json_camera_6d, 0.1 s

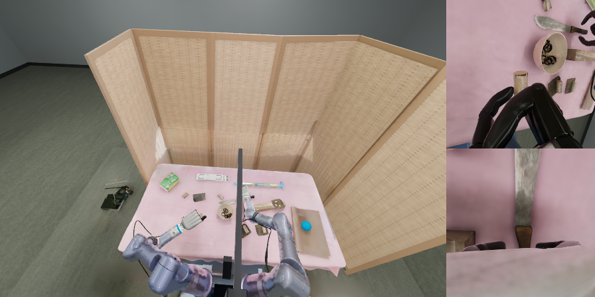R 151 370 1306, -8 68 73, -24 -72 65, 36, tips -10 93 117, -24 125 138, -28 80 91, -40 81 72, -56 80 65. L -137 443 1109, 54 45 71, 79 -56 -26, 20, tips 28 95 108, 52 117 129, 42 81 77, 52 80 59, 66 80 48. Camera 1233, 2 -70 -72
{"right": {"position": [0.151, 0.370, 1.306], "rotation": [-0.968, 0.124, -0.217, -0.238, -0.722, 0.650], "gripper": 0.036, "thumb": [-0.010, 0.093, 0.117], "index": [-0.024, 0.125, 0.138], "middle": [-0.028, 0.080, 0.091], "ring": [-0.040, 0.081, 0.072], "little": [-0.056, 0.080, 0.065]}, "left": {"position": [-0.137, 0.443, 1.109], "rotation": [-0.280, -0.701, 0.656, 0.791, -0.556, -0.256], "gripper": 0.020, "thumb": [0.028, 0.095, 0.108], "index": [0.052, 0.117, 0.129], "middle": [0.042, 0.081, 0.077], "ring": [0.052, 0.080, 0.059], "little": [0.066, 0.080, 0.048]}}

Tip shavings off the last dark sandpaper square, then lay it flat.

{"right": {"position": [0.195, 0.348, 1.276], "rotation": [-0.972, 0.119, -0.202, -0.224, -0.725, 0.652], "gripper": 0.057, "thumb": [-0.011, 0.091, 0.120], "index": [-0.024, 0.129, 0.139], "middle": [-0.029, 0.080, 0.091], "ring": [-0.040, 0.081, 0.072], "little": [-0.056, 0.080, 0.065]}, "left": {"position": [-0.137, 0.443, 1.109], "rotation": [-0.280, -0.701, 0.656, 0.792, -0.555, -0.255], "gripper": 0.000, "thumb": [0.028, 0.095, 0.108], "index": [0.052, 0.117, 0.129], "middle": [0.042, 0.081, 0.076], "ring": [0.052, 0.080, 0.059], "little": [0.066, 0.080, 0.048]}}
